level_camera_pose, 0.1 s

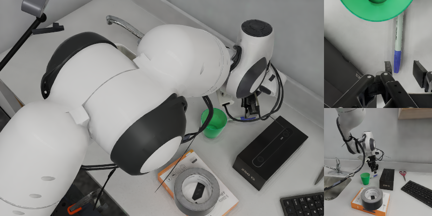R 262 837 562, 14 99 1, -9 0 100, 34. Camera 897, 0 83 56, 100 0 0
R566709391514599501491500600034

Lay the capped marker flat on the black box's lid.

R567719391515599502492500600035
